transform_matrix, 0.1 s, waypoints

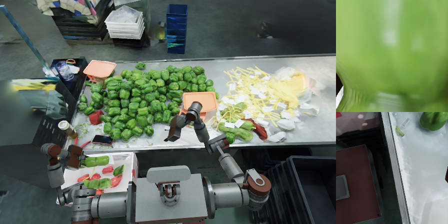R 431 -8 283, 11 47 -87, 97 -23 0, 83. L 336 571 133, 1 -44 -90, -100 0 -1, 56. Camera -134 -2 1368, 57 -2 -82, -7 -100 -3
right matrix: 0.204 0.972 0.113 0.431 0.850 -0.233 0.472 -0.008 0.485 0.000 -0.874 0.283; gripper: 0.083
left matrix: -0.009 -1.000 0.008 0.336 -0.896 0.004 -0.445 0.571 0.445 -0.011 -0.896 0.133; gripper: 0.056

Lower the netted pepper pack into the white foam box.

right matrix: 0.197 0.975 0.106 0.431 0.854 -0.224 0.470 -0.009 0.481 -0.002 -0.876 0.282; gripper: 0.084
left matrix: -0.052 -0.995 0.090 0.337 -0.846 -0.004 -0.533 0.535 0.530 -0.104 -0.841 -0.018; gripper: 0.015
